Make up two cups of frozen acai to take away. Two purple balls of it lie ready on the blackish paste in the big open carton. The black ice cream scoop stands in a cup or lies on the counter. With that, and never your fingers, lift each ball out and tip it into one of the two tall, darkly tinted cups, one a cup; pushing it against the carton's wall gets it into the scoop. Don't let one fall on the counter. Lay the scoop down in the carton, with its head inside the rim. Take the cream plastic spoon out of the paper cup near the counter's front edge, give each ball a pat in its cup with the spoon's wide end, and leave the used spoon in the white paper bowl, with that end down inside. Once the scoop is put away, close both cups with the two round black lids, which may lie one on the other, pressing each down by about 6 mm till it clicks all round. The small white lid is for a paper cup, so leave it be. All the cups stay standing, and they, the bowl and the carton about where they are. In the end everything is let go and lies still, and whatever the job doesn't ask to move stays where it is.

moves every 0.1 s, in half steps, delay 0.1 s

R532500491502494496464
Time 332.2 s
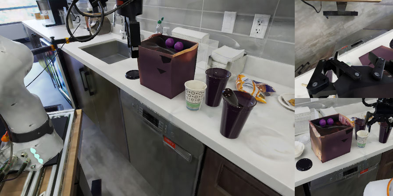C533 R485548386498600503480497598088e370468360

R567502482503486491464
R613502461504476485468
R647504443507470481479
R665506426507466481489
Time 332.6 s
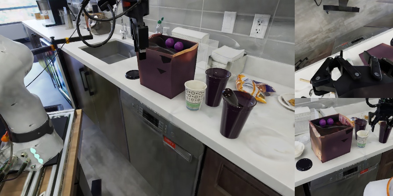C533 R493549384503600506473496596059e374467360

R673508416507464481500
R673510413506462479500
R671512415506462479500
R669518421507462478500
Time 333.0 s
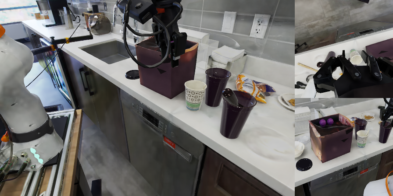C533 R515551371513599510457496590053e390464360

R668524424510462479500
R656534435508464480500
R647540443507468481500
R623540457503472483500
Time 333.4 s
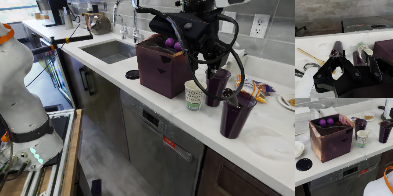C533 R539556358521596519440497580053e409465361

R604536469503478486500
R573520480502484489500
R547504488502490492500
R531494492500494493500
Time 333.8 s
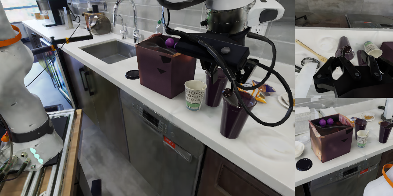C533 R549562354523595522433499575053e421468362

R520488494501496494500
R516488494
R514490496
R511494495
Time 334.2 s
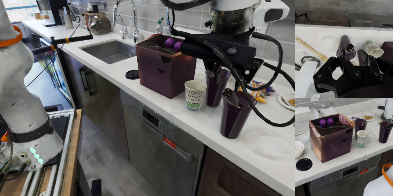C533 R550561354524595522432500574053e422468363

R509498496
R505500497
hold
hold
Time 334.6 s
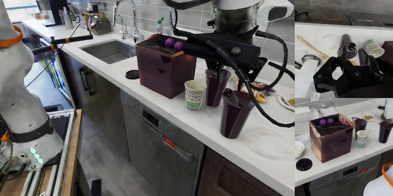C533 R552561353525594523432500573053e423468363

hold
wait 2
R507526507500504500500
R516554513500506500500
R521570517500508500500
